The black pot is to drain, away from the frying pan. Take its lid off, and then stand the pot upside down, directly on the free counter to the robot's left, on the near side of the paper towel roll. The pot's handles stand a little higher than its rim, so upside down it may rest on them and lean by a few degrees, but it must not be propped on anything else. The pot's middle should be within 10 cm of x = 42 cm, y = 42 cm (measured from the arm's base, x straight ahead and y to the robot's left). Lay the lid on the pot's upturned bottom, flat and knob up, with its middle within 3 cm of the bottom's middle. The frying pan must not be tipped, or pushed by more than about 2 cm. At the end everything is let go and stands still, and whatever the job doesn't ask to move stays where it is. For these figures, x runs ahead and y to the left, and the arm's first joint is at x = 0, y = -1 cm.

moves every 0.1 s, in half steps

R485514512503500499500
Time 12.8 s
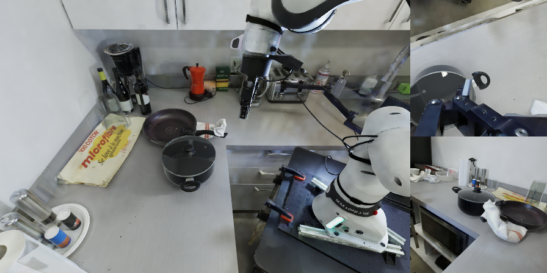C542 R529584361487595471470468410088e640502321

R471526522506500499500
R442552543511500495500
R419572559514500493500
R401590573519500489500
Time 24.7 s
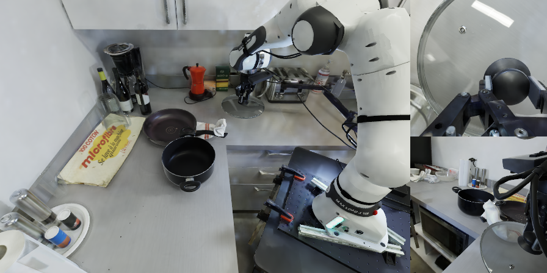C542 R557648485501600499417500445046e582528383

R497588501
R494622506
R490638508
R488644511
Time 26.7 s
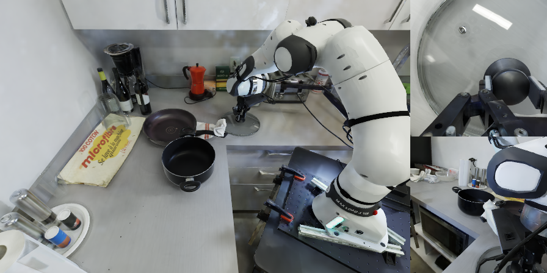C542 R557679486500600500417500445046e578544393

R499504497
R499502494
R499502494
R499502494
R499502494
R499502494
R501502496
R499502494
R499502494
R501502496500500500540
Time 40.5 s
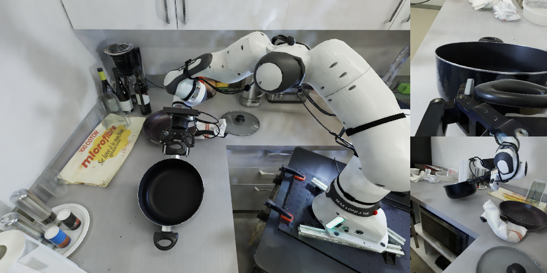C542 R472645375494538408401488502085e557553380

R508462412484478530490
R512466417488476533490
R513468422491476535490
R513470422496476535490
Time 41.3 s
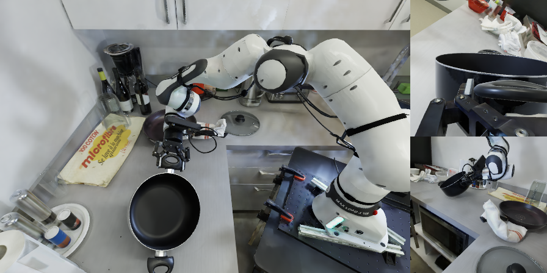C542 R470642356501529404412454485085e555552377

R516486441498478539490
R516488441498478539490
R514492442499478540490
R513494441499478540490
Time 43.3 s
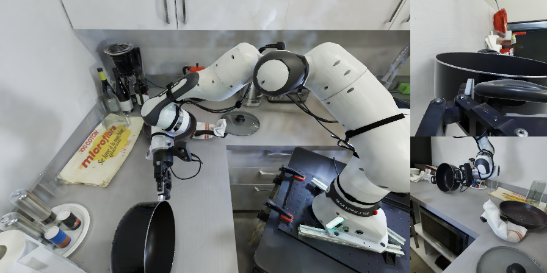C542 R467646331513528405491405471085e551554373

R512482489499494502490
R512482489499494502490
R512482489499494502490
R511482491
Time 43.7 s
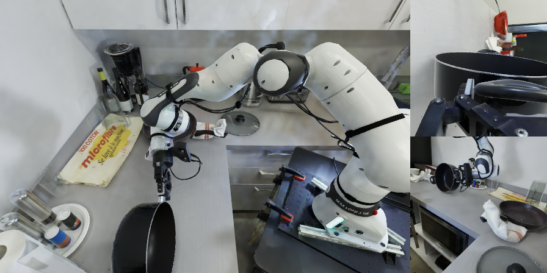C542 R468646330514528405493405470085e551554373

R511482495
R507482500
R508484503
R505486503
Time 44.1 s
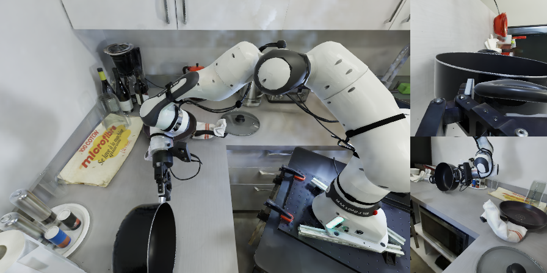C542 R468645329515529405493405470085e551553373

R505490503
R503494502
hold
hold
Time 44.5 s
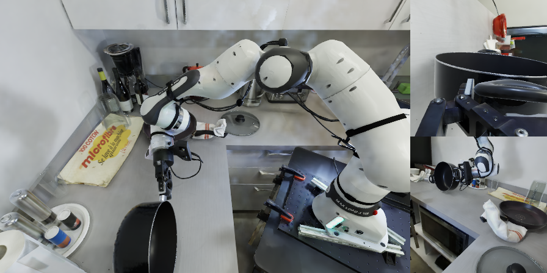C542 R469644330515528405493405471085e552552373

hold
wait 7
R498506499500498507490
R501512498500496514490
R506520499499492526490
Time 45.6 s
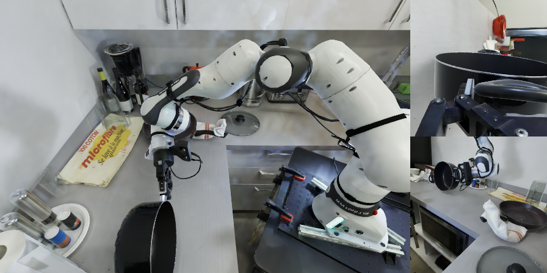C542 R469644330516528405498404471085e552552373

R508528498498488535490
R511530498501488539490
R514530497503488543490
R518526498504486544490
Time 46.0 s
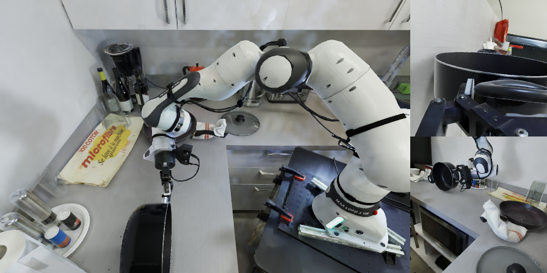C542 R471646329516529405518405474085e552552373

R524520497504486544490
R539512495507486543490
R555508493509486544490
R571508495514484543490
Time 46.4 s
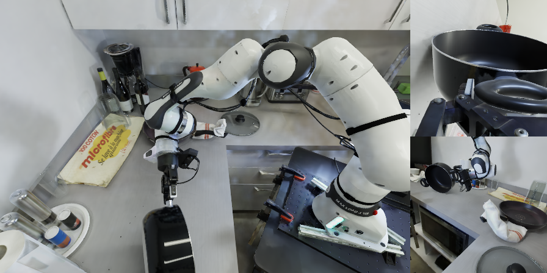C542 R474646327514529405540411479085e554549374

R582514497520486542490
R575522500523486542490
R565530503523484542490
R546542507523482542490
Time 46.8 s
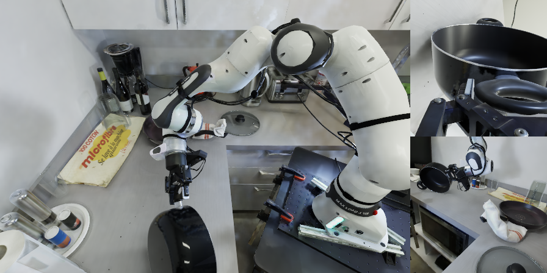C542 R481645326513534407560423480085e559541374

R529552507524480540490
R512564508525478541490
R499574509528478541490
R489582509532476543490
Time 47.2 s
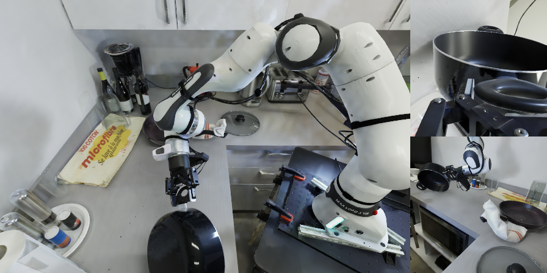C542 R484647325516539409575435485085e560538373

R481584511534476542490
R475586512534476542490
R472586510535476541490
R472582513535476541490
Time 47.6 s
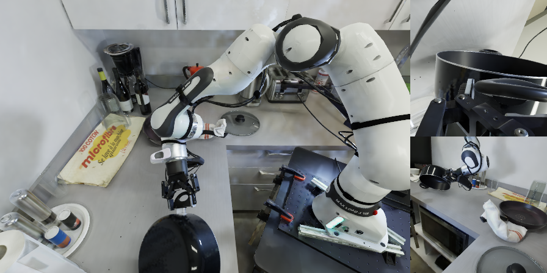C542 R483652324517548414586450489084e559538372

R472578513535476541490
R473578515536478543490
R473580518536480543490
R475586519536480543490
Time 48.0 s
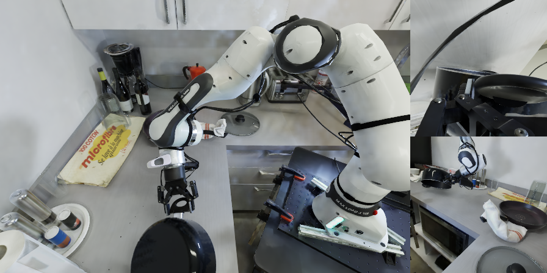C542 R480661323515561422595470495084e557538370

R478588519536482543490
R479584520534484539490
R479580517530488534490
R480574516528490531490
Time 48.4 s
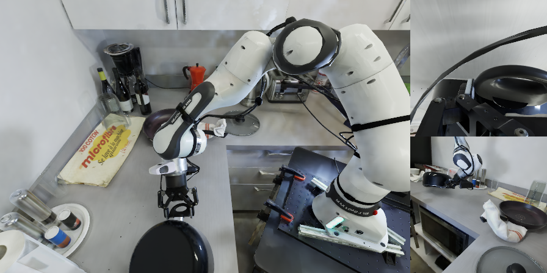C542 R479670324509570429599486500084e556538368

R478570514527492528490
R478568514525494527490
R477564513525494527490
R475564512524496526490
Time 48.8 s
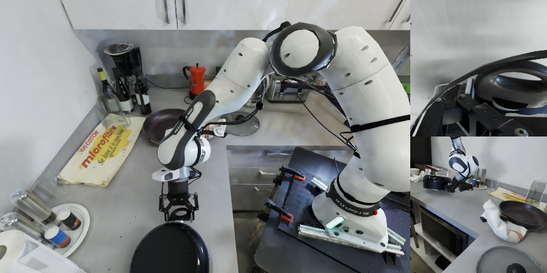C542 R479678324503575434600497501084e555540369

R476562511524496526490
R476560511524498526490
R474558509524498526490
R477542509520498521490
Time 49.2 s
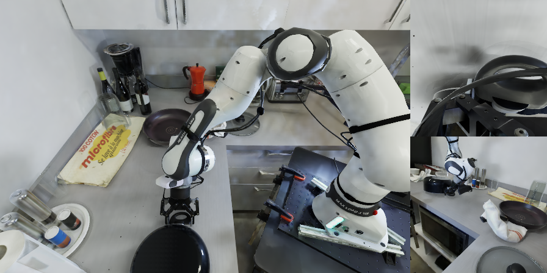C542 R478684324497579438600505502084e554543369

R479528510514498514490
R481516511512498511490
R481510511513498509490
R481508511512498508490
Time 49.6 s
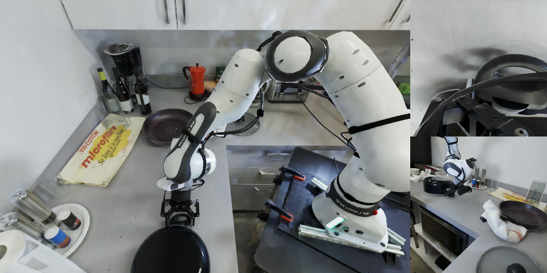C542 R477687323496580440600507502084e553544369

R481508511512498508490
R483508511512500508490
R486508510508502506490
R493506507505502503490
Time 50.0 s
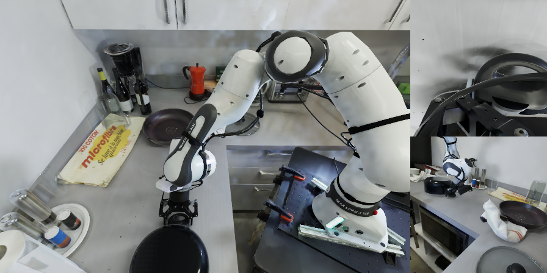C542 R475688324493582443599511504084e553544369

R497504505
R498502503
hold
hold
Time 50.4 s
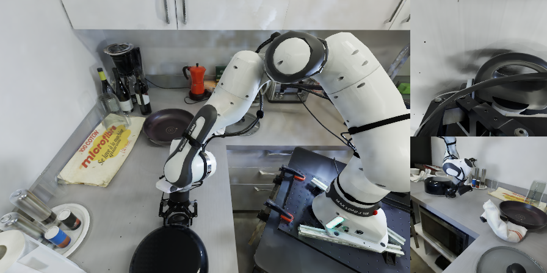C542 R475688325493582444599512504084e553545369

hold
R499498502499502497514
R499498502499502497505
R499498502499502497505
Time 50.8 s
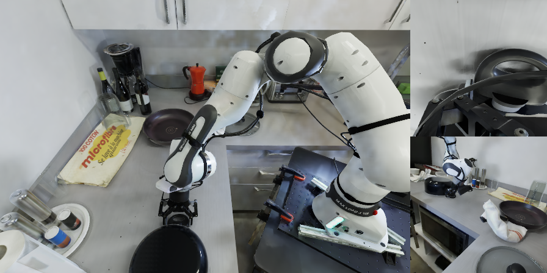C542 R475688325492583444599511503088e553545369

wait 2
R506500499
R506500499
R506500499
R506500499
R506500499
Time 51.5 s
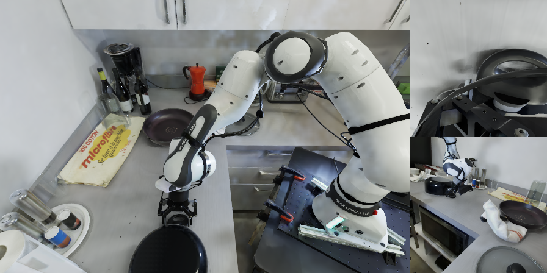C542 R475688325492583444599511502088e553545369

R504500501
R504500501
hold
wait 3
R503480517
